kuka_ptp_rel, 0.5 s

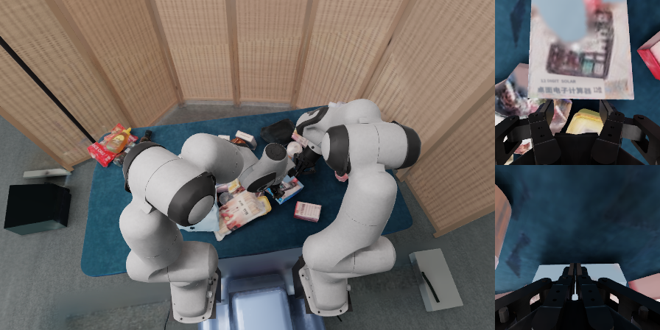R joints -4 20 -1 -133 33 125 -22, 416 -197 38, -33 47 -82, -81 -59 -2, 1. L joints -1 7 -42 -148 16 154 -47, 322 -68 83, 5 0 -100, -82 -57 -4, 56. Camera -165 31 1162, 49 -1 -87, -4 -100 -2

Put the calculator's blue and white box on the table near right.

R: PTP_REL {A1 -0.19, A2 -7.07, A3 -0.99, A4 -1.77, A5 -2.15, A6 -4.69, A7 2.62}
R: GRIP(0.2)
L: PTP_REL {A1 2.12, A2 -9.07, A3 -4.82, A4 -0.17, A5 -14.06, A6 -5.87, A7 9.37}
